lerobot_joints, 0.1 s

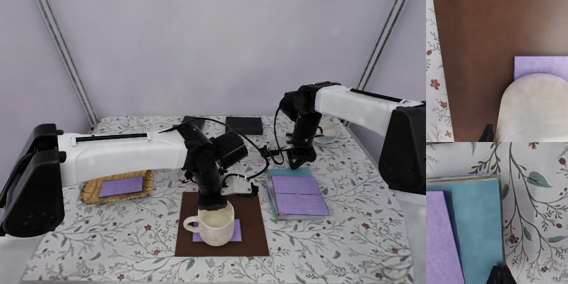R joints 19 129 114 -75 -1 -69, 408 -247 76, -1 0 -100, 100 -2 -1, 0. L joints -57 130 111 -58 -1 32, 269 -13 66, 14 -18 -97, -99 -3 -13, 11. Camera -81 -20 578, 77 4 -64, 4 -100 -1
{"right_j1.pos": 19.5, "right_j2.pos": 129.3, "right_j3.pos": 113.8, "right_j4.pos": -75.5, "right_j5.pos": -0.7, "right_j6.pos": -69.1, "right_grip.pos": 0, "left_j1.pos": -56.7, "left_j2.pos": 129.5, "left_j3.pos": 110.7, "left_j4.pos": -58.5, "left_j5.pos": -0.5, "left_j6.pos": 31.5, "left_grip.pos": 12}

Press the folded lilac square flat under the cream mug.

{"right_j1.pos": 19.5, "right_j2.pos": 129.3, "right_j3.pos": 113.8, "right_j4.pos": -75.5, "right_j5.pos": -0.7, "right_j6.pos": -69.1, "right_grip.pos": 0, "left_j1.pos": -56.7, "left_j2.pos": 129.6, "left_j3.pos": 111.2, "left_j4.pos": -58.6, "left_j5.pos": -0.2, "left_j6.pos": 31.5, "left_grip.pos": 0}
